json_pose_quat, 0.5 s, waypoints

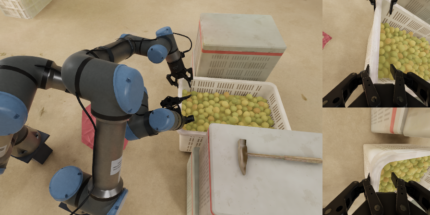R 685 -301 281, -4 -48 -88, 52 -76 39, 57. L 490 -406 287, 58 -2 -81, 52 -76 39, 57. Camera 42 -585 1073, 48 32 -82, 56 -83 0
{"right": {"position": [0.685, -0.301, 0.281], "rotation": [0.232, 0.935, 0.256, -0.084], "gripper": 0.057}, "left": {"position": [0.490, -0.406, 0.287], "rotation": [0.113, 0.896, 0.325, 0.283], "gripper": 0.057}}

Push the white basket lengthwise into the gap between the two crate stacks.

{"right": {"position": [0.689, -0.309, 0.289], "rotation": [0.238, 0.934, 0.253, -0.080], "gripper": 0.056}, "left": {"position": [0.491, -0.411, 0.295], "rotation": [0.120, 0.894, 0.326, 0.285], "gripper": 0.056}}
